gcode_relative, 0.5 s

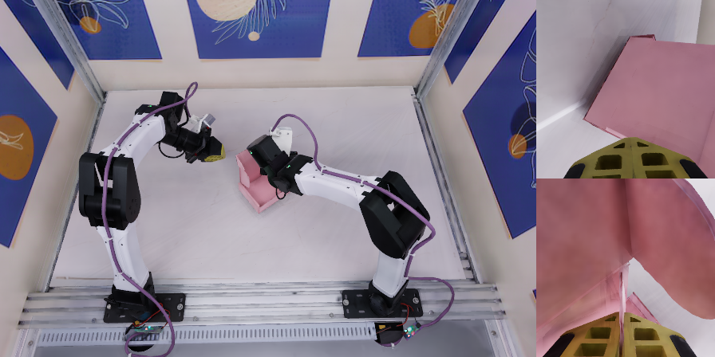R 389 -46 121, 76 -2 -65, -6 -100 -4, 1. L 384 112 138, -1 -78 -63, -6 -63 78, 0. Camera -179 -11 955, 51 -1 -86, -2 -100 0

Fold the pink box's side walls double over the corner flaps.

T1 G91 G1 X20.8 Y0.4 Z2.7 A0.1 B17.3 C-0.6 S0.0
